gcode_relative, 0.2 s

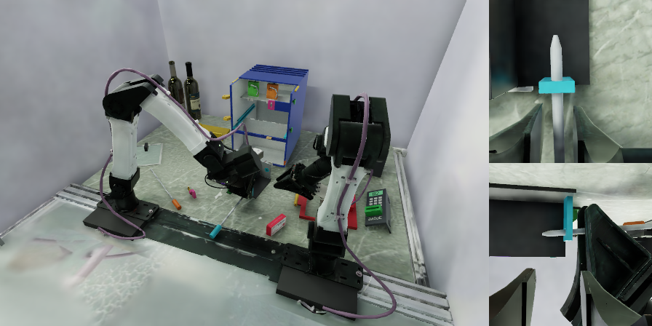R 213 -142 79, -1 62 -78, -100 -2 0, 26. L 186 -38 30, 70 -19 -69, -22 -97 5, 17. Camera -447 -266 627, 77 29 -58, 35 -94 0

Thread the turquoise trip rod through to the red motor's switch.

T1 G91 G1 X16.1 Y9.0 Z15.4 A-1.2 B-0.2 C-0.7 S15.8
T2 G91 G1 X-7.6 Y3.5 Z9.4 A0.1 B0.0 C0.1 S16.6
